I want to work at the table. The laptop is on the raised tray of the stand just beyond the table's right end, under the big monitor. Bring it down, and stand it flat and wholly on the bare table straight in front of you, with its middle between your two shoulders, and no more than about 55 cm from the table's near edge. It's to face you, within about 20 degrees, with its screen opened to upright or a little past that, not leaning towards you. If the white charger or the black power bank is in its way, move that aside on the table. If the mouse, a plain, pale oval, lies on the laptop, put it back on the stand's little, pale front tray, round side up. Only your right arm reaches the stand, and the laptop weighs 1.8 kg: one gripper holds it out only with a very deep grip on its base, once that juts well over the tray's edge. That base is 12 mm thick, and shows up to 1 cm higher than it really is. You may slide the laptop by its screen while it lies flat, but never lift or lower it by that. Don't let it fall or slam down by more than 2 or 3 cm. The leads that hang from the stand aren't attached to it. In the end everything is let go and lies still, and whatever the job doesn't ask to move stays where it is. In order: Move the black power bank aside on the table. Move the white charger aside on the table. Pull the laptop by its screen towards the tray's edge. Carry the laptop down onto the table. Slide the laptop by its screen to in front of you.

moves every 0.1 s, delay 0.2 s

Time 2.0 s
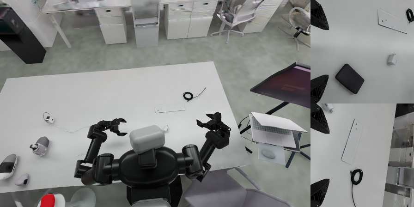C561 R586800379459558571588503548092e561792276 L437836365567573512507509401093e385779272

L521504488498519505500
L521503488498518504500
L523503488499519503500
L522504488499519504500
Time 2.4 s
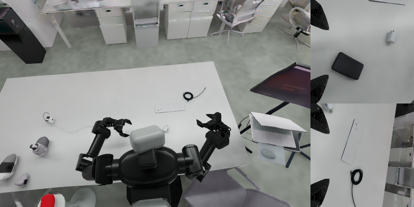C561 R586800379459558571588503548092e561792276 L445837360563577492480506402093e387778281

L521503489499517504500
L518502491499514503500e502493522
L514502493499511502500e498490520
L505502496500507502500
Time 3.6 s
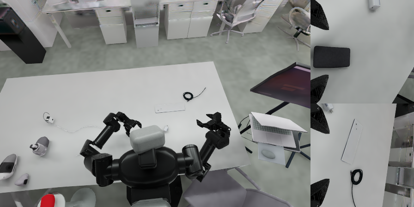C561 R586800379459558571588503548092e561792276 L459839352547582466442500419093e389774298

Le496494505
L497501500
hold
hold
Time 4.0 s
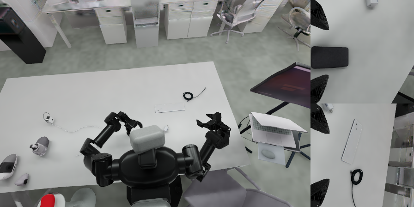C561 R586800379459558571588503548092e561792276 L460839352546582466440500420093e389773299

L497512497
L495522494
L494526491
L496521492
L500516493
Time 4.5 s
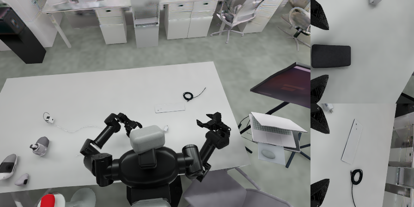C561 R586800379459558571588503548092e561792276 L458845351546582466441500420093e389774298

L503512494e500499502
L505510495e500498503
L502508496
L501507496
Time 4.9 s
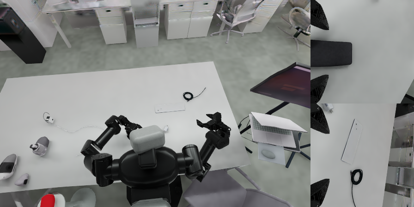C561 R586800379459558571588503548092e561792276 L459851349547582466441500420093e390774298

L502507497
L503508496
L503507496
L502504497499500500460
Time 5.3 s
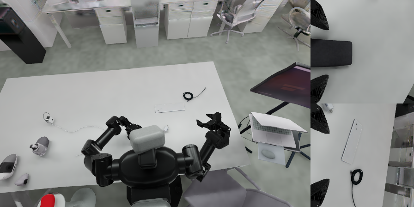C561 R586800379459558571588503548092e561792276 L460853348546582466441500420093e390774298

L501502498499500500460
L501501499500501500461
L500500499500501500478
L500500499500500500488
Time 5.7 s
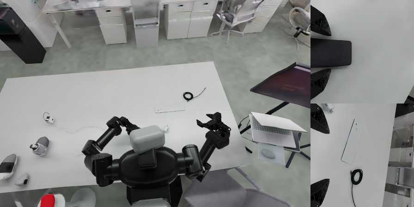C561 R586800379459558571588503548092e561792276 L460854347546582465441500420062e391775298

L500500499500500500488
L500500499500500500488
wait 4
L497480500500499500490
L494460500500498500490
L481467504501493500490
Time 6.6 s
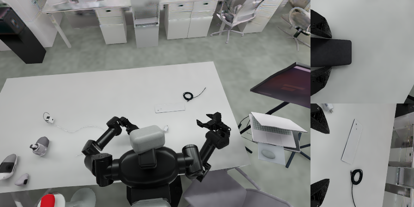C561 R586800379459558571588503548092e561792276 L460852346546581465441498419062e388774296

L469485503501488500490
L466497500500489500490
L467498500501489500490
L466499501501487500490
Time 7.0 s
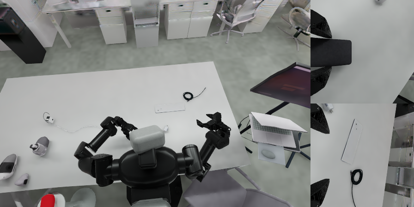C561 R586800379459558571588503548092e561792276 L450843346550581471452499413062e380769290

L463500500500487501490
L463501500500488501490
L465502501500488500490
L468503500500489500490
